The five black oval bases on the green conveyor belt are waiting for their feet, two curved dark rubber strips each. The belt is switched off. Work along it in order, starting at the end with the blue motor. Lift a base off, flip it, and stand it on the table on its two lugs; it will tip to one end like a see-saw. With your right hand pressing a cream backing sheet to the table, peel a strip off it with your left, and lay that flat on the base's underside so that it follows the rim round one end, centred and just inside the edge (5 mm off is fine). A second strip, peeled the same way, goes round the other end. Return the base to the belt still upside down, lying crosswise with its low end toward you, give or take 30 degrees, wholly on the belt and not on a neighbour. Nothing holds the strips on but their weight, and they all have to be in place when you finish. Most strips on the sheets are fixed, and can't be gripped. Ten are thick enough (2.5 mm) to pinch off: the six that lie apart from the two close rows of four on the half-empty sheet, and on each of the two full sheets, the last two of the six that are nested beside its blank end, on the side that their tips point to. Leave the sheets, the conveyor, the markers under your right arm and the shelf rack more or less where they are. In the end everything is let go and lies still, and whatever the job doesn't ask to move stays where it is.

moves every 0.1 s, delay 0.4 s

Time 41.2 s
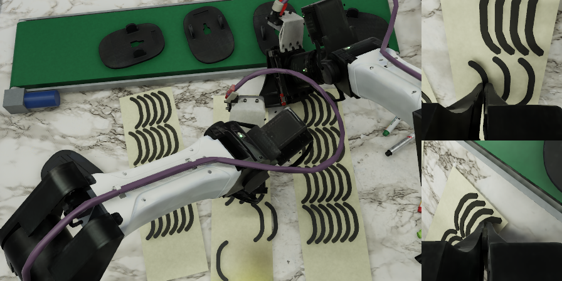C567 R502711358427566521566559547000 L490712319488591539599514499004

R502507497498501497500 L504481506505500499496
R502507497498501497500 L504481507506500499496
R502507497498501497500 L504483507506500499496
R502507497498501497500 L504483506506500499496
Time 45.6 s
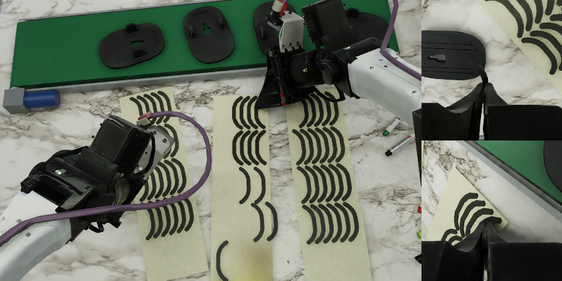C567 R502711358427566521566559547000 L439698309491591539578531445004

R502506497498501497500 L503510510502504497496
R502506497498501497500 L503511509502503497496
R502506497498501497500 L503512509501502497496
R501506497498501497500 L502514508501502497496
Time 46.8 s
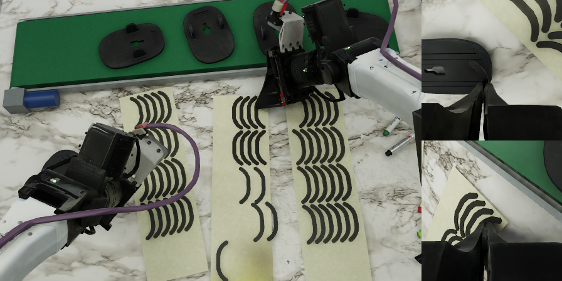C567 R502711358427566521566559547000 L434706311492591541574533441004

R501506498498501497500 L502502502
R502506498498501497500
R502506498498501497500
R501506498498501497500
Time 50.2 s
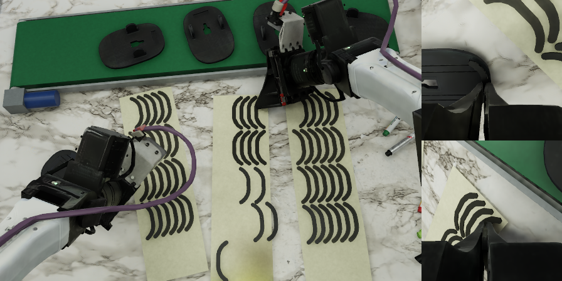C567 R502711358427566520566559547000 L433711312495591541574531441009

R501506498498501497500 L502488504506500498500
R501506498498501497500 L503483506508500497500
R501506498498501497500 L502475505507500498500
R501506498498501497500 L501471502503500499500
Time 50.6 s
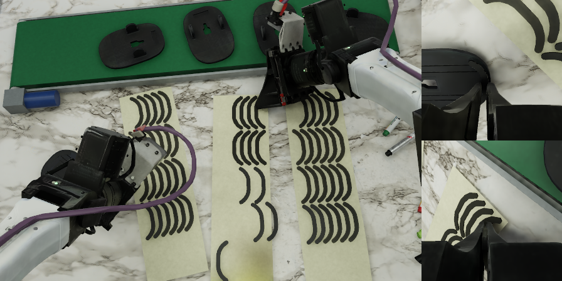C567 R502711358427566520566559547000 L433711312495591541574531441009

R502506498498501497500 L503464498497502502500
R501506498498501497500 L507456496494505504500
R501506498498501497500 L513460494493511507500
R501506498498501497500 L517472488491517510500
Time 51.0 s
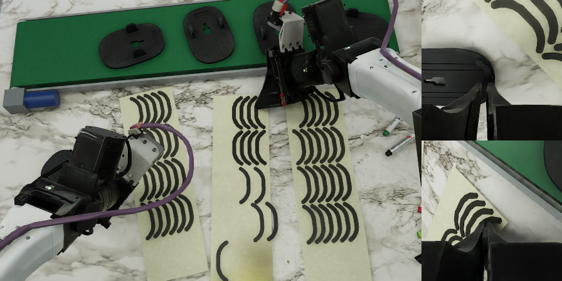C567 R502711358427566520566559547000 L434708313497589545575532442009

R501506498498501497500 L519486483489521513500
R501506498498501497500 L518493484489523514500
R501506498498501497500 L519493488491524514500
R501506498498501497500 L520492492493525513500
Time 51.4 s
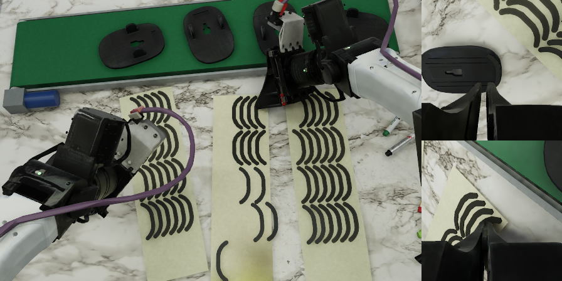C567 R502711358427566520566559547000 L437697315498590544572532438009

R501506498498501497500 L521492494494526512500
R501506498498501497500 L521492495495526512500
R501506498498501497500 L521493495495526511500
R501506498498501497500 L522492495495527511500
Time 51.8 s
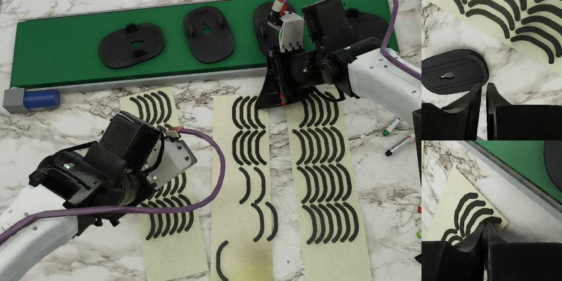C567 R502711358427566520566559547000 L444696310498594535552531421009

R501506498498501497500 L522492495495527511500
R501506498498501497500 L523492495495527510500
R501506498498501497500 L523493494494528510500
R501506498498501497500 L523493494494528509500
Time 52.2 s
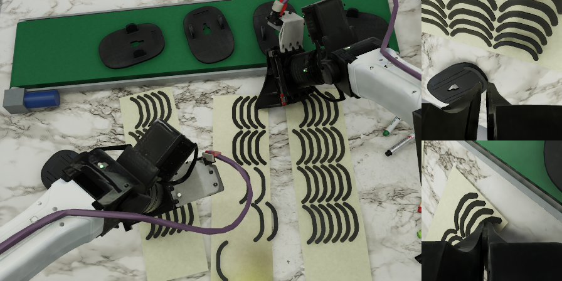C567 R502711358427566520566559547000 L451697308498595530528530409009

R501506498498501497500 L523494493494529509500
R501506498498501497500 L524494493494529508500
R501506498498501497500 L525494492493529508500
R501506498498501497500 L526494491492529507500
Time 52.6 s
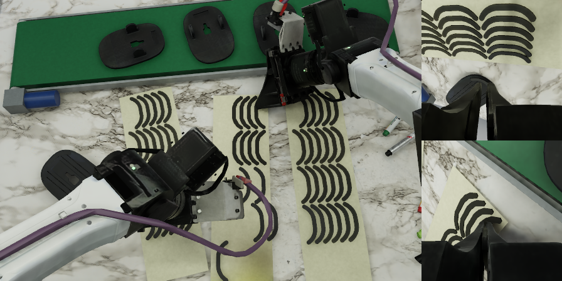C567 R502711358427566520566559547000 L458697307497596527502527404009

R501506498498501497500 L526494491492529507500
R501506498498501497500 L525495490492530507500
R501506498498501497500 L525495489492530507500
R501506498498501497500 L525495489492531506500
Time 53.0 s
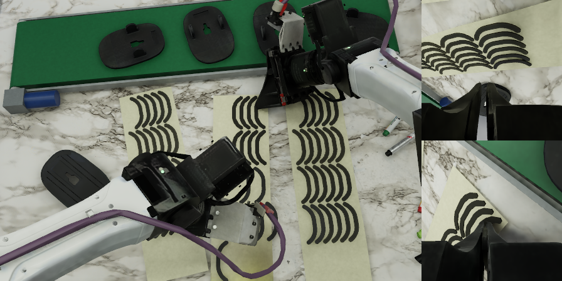C567 R502711358427566520566559547000 L465697306497597523475522406009

R502506498498501497500 L525495488492531506500
R501506498498501497500 L525495488492531505500
R501506498498501497500 L525496488492531505500
R501506498498501497500 L525496488492531505500
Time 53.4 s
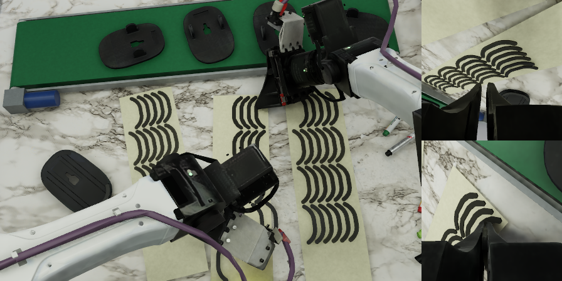C567 R502711358427566520566559547000 L473697305498598519450515415009

R501506498498501497500 L525496488492531505500
R501506498498501497500 L525496487492531505500
R501506498498501497500 L525496486492531505500
R501506498498501497500 L525496486492532505500
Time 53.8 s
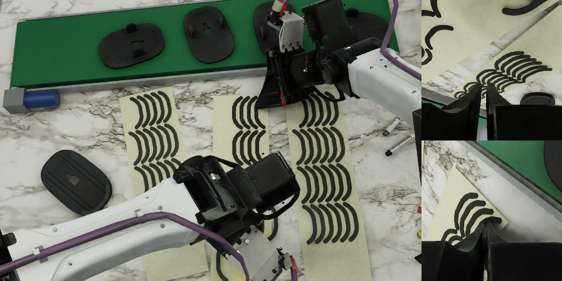C567 R502711358427565520566559547000 L481697303499599515429510430009

R501506498498501497500 L525498486492532504500
R502506498498501497500 L524499486492532504500
R502506498498501497500 L523504485492531503500
R501506498498501497500 L523509485492531502500
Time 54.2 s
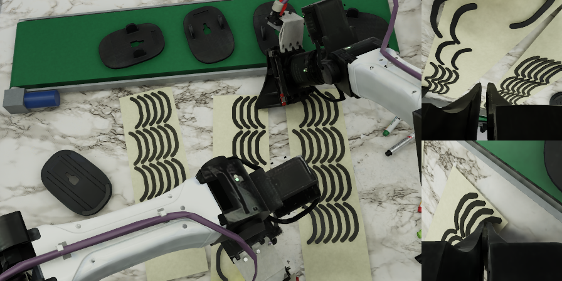C567 R502711358427565520566559547000 L489697302500599510413505451009

R501506498498501497500 L518515486493524501500
R501506498498501497500 L514517489495518500500
R501506498498501497500 L511517491497512499500
R501506498498501497500 L508517490498509499500
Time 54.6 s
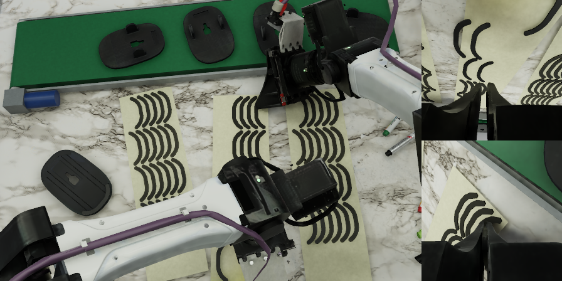C567 R502711358427565520566559547000 L496699301500600506403502476009

R501506498498501497500 L504515489497507500500
R501506498498501497500 L503513490497505501500
R501506498498501497500 L502512491497504501500
R501506498498501497500 L501512491498503501500
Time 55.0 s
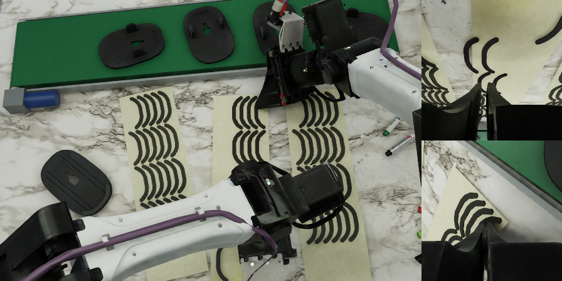C567 R502711358427565520566559547000 L500703300501600503400502491009

R501506498498501497500 L499513490497503501500
R501506498498501497500 L499513490497503501500
R501506498498501497500 L500510490497503501500
R501506498498501497500 L500507491497503502500
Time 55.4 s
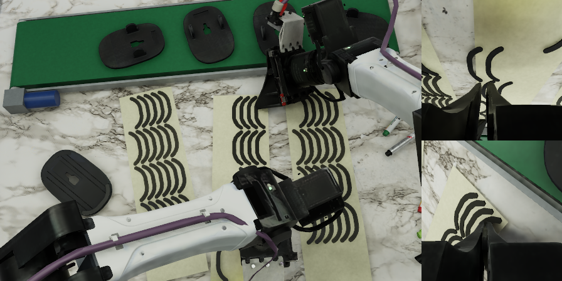C567 R502711358427565520566559547000 L501707300503600503400503494009

R501506498498501497500 L499504490497503502500
R501506498498501497500 L499503490497503502500
R501506498498501497500 L498502490497503502500
R501506498498501497500 L498502490497503502500
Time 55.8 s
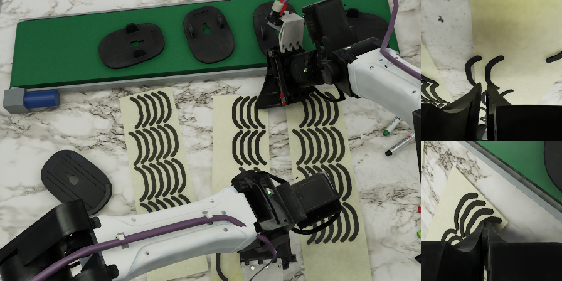C567 R502711358427565520566559547000 L501710300504600503400504494009

R501506498498501497500 L498502491497502503500
R501506498498501497500 L497502493498502503500
R501506498498501497500 L496502495
R501506498498501497500 L496500498
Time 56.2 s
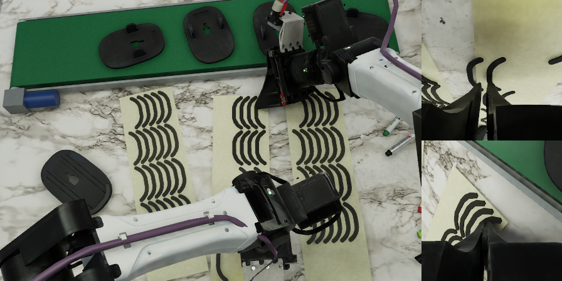C567 R502711358427565520566559547000 L502710300504600503400504495009

R501506498498501497500 L497499499
R501506498498501497500 L498499500
R501506498498501497500
R501506498498501497500
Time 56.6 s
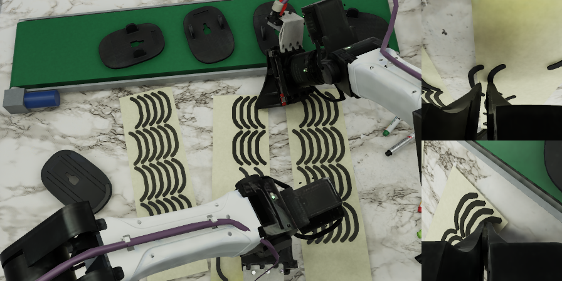C567 R502711358427565520566559547000 L502711298503600501400503497009

R501506498498501497500 L501499501
R501506498498501497500 L501499501
R502506498498501497500 L501499501
R501506498498501497500 L501499501
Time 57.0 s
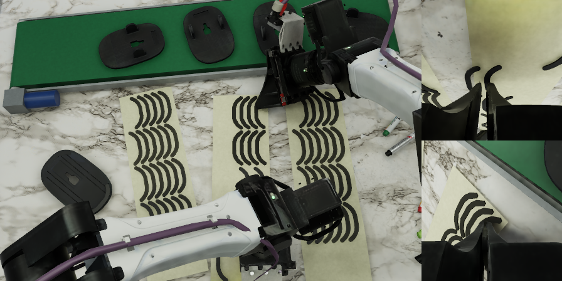C567 R502711358427565520566559547000 L501711298502600501400502497009

R501506498498501497500
R501506498498501497500
R501506498498501497500
R501506498498501497500
R501506498498501497500 L501499503500499499510
R501506498498501497500 L500500505500498499510
R501506498498501497500 L500501506500498499508
R501506498498501497500 L501501506
R501506498498501497500 L500503507500498500500
R501506498498501497500 L500505507
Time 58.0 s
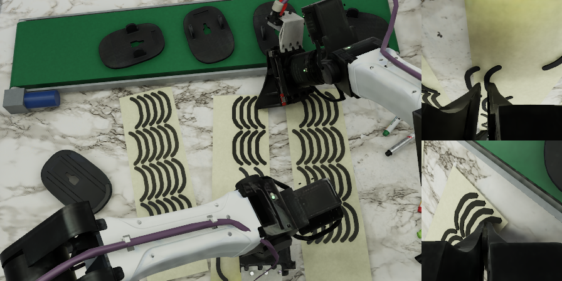C567 R502711358427565520566559547000 L501711298501600501400501497014

R501506498498501497500 L499507507499498501500
R501506498498501497500 L499507506
R501506498498501497500 L500507506499498501500
R501506498498501497500 L500506505
R501506498498501497500 L501506505
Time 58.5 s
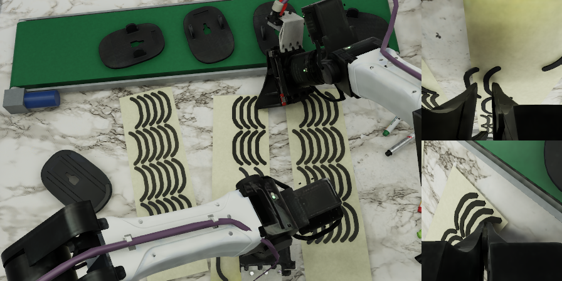C567 R502711358427565520566559547000 L501712298501600500400501497018

R501506498498501497500 L501505505500498501500
R501506498498501497500 L501505505
R501506498498501497500 L501505505
R501506498498501497500 L500505505
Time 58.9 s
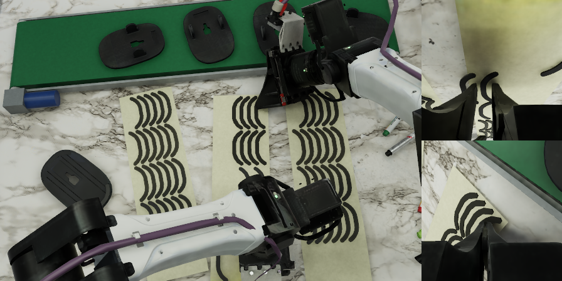C567 R502711358427565520566559547000 L500713298499600499400499496018

R501506498498501497500 L500505505
R501506498498501497500 L500505505
R501506498498501497500 L499505504
R501506498498501497500 L499505504
